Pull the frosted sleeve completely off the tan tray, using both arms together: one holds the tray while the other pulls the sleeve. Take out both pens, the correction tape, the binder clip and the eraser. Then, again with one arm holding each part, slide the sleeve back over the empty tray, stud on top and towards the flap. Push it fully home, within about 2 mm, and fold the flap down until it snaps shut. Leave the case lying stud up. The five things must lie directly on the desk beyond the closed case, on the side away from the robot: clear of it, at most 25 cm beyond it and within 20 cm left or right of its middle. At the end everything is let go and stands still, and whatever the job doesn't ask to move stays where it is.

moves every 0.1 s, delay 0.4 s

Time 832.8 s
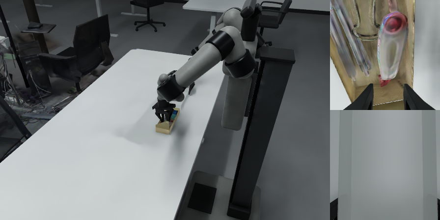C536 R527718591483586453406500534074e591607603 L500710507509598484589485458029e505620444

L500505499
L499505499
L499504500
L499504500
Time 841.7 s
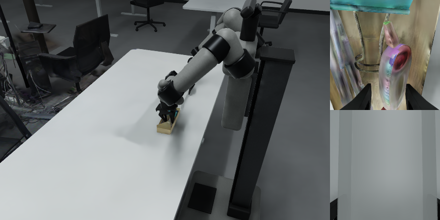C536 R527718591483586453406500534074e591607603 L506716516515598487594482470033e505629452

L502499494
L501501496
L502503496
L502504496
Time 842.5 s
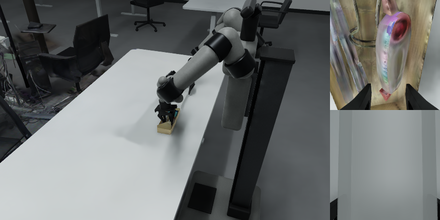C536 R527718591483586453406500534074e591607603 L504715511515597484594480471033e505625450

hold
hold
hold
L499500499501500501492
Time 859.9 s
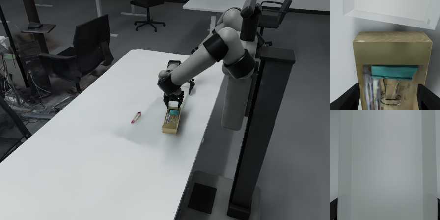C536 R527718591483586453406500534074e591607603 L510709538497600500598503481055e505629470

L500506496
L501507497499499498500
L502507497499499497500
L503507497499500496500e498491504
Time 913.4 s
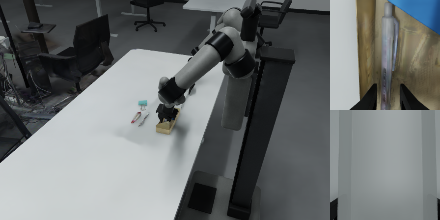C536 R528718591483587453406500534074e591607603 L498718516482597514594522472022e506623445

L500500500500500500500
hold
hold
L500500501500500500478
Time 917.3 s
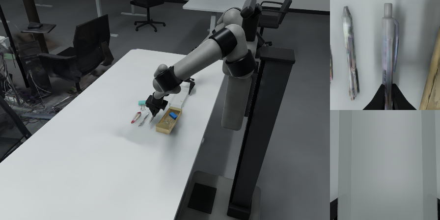C536 R528718591483587453406500534074e591607603 L483710524482597514592521468007e504615451

L508514503500502498514
L507510502500501499513
L506507501500501499511
L507507501
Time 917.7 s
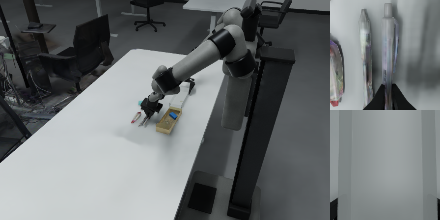C536 R528718591483587453406500534074e591607603 L478716527481597515592523467007e503618455

L507507501
L507507501
L506489500
L504471499500502499500
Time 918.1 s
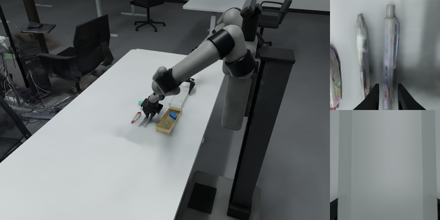C536 R528718591483587453406500534074e591607603 L478717527481597515592523467018e503619455

L505467502500510500516
L497472499500516503516
L502483499500519503509e502477491
L504487500500519503500
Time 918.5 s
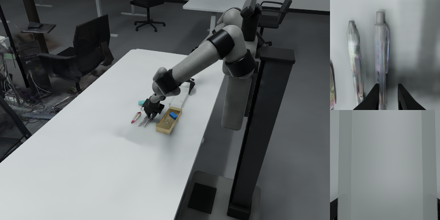C536 R528718591483587453406500534074e591607603 L482716528484597516591521465018e503618455

L505491501500519503500
L505492501500519502500
L504492501500519502500
L503493501500519503500
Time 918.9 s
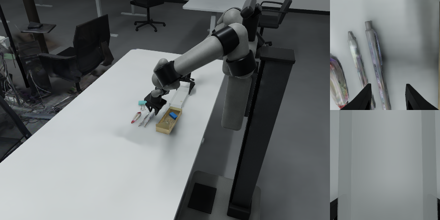C536 R528718591483587453406500534074e591607603 L484709528487597519582522447033e503609452

L503494500500519503500
L504494501500519502500
L501494500500519503500
L502495499500519503500
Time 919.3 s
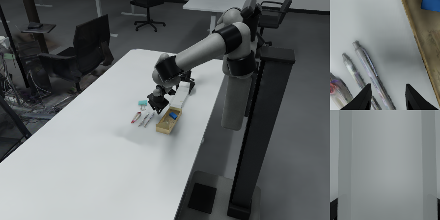C536 R528718591483587453406500534074e591607603 L489708530492597523564523427033e504605451

L503495499499519503500
L503495500499519503500
L502495501500519503500
L505495502500520502500
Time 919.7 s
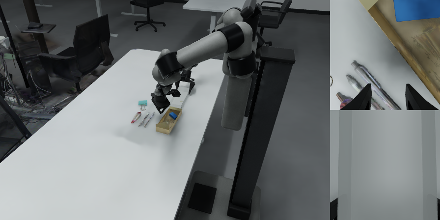C536 R528718591483587453406500534074e591607603 L493707531497596526541525412033e505601451

L505495502500520503500
L504495503500520503500
L505496503500520503500
L505495503501519503500e500498505
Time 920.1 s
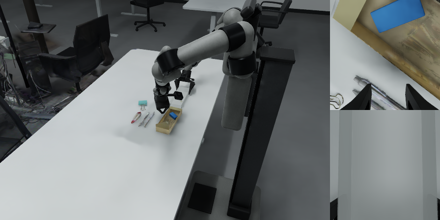C536 R528718591483587453406500534074e591607603 L496707530503596526516525405033e505599452

L506495502501519502500e500498505
L506496503500519502500
L505495505501519502500
L506494506501520502500
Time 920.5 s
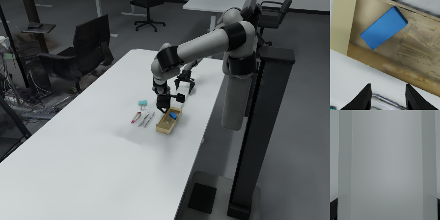C536 R528718591483587453406500534074e591607603 L500707530508597524488525404033e505598455

L503494504501520503500
L504494504501520503500
L506496504501520502500
L505497505501520502500
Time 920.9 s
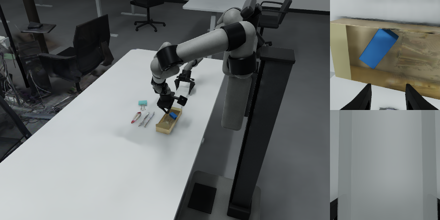C536 R528718591483587453406500534074e591607603 L504707530514597521463525411033e505598458

L502500504500513502500
L500502503500506502500
L498503502500503501500
L499503502
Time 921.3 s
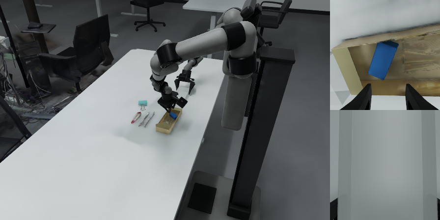C536 R528718591483587453406500534074e591607603 L508707531518597518439525425033e504598463

L500503501500502500500
L502504501501503500500
L503506500
L503505500
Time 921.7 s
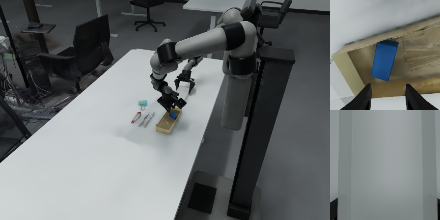C536 R528718591483587453406500534074e591607603 L507707532517597517432524431033e504598465

L502503499
hold
hold
hold
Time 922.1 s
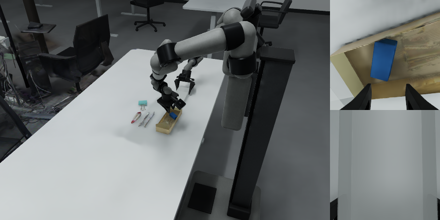C536 R528718591483587453406500534074e591607603 L507708532517597517430524433033e504599466

L505502500500506500506
L509503499499512500506
L511505500499512499500
L509506501500510499500
L505509500500505499500
L504510500
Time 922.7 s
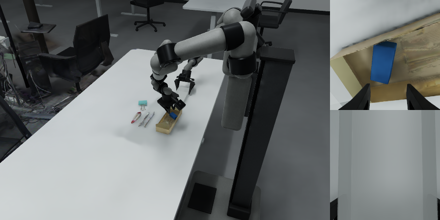C536 R528718591483587453406500534074e591607603 L508709532517597516426523436036e504600467

L503509501
L503508502
L502507503
L503507503
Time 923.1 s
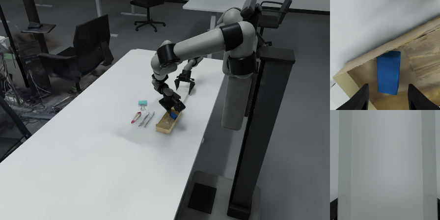C536 R528718591483587453406500534074e591607603 L510712533519597514420524445038e504601470

L502504502
L501504501
L500505500
L501506501
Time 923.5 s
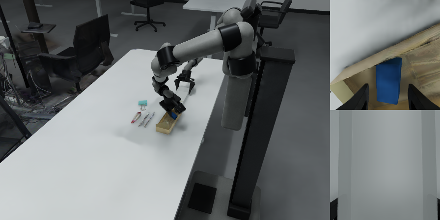C536 R528718591483587453406500534074e591607603 L511715533520597513420524445038e504604471

L502506501
L501505501
L501505501
L500503501
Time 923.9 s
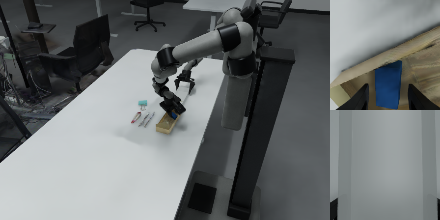C536 R528718591483587453406500534074e591607603 L511716533520597513420524445038e504605472

L501502501
hold
hold
L501501501500500500477
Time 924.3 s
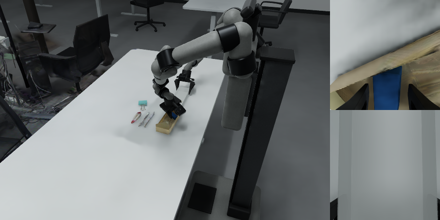C536 R528718591483587453406500534074e591607603 L511718533520597513420524445038e504607472

L501501501500500500477
L501500501500500500487
L500500500500500500491
L500500500500500500491
L500500500500500500491
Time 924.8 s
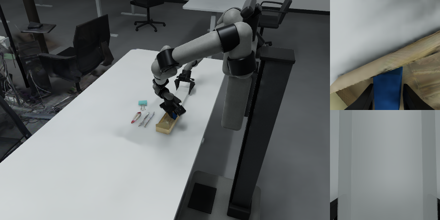C536 R528718591483587453406500534074e591607603 L511718533520597513420524445026e504607472

L499494499
L498488498
L496481497
L492475496
L489473495
L491473495
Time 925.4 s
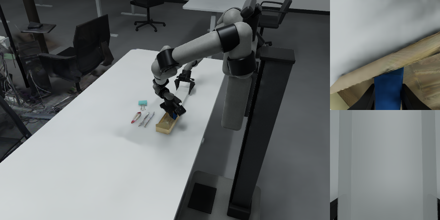C536 R528718591483587453406500534074e591607603 L512718534521597513420524445025e504606472

L493481498
L493488501
L495493501
L496493501
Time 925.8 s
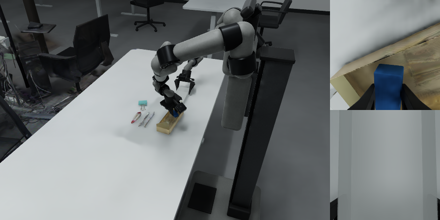C536 R528718591483587453406500534074e591607603 L512712531521597513420525445025e504602470

L496493501
L497494502
L499497501
hold
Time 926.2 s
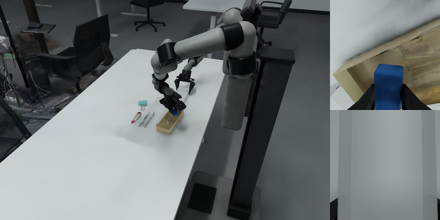C536 R528718591483587453406500534074e591607603 L511710531521597513420524445025e504599469

hold
hold
L493497508500492500490
L485495516500483500490
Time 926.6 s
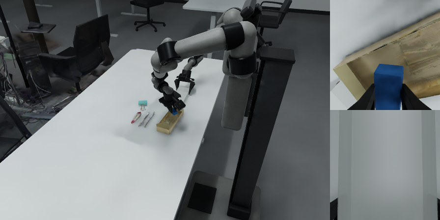C536 R528718591483587453406500534074e591607603 L510708531520597513420524445025e505598469

L478495520500480501490
L477498519500480502490
L480503519500480501490
L480506520500479500490
L480512520499479499490
L484516522499480499490
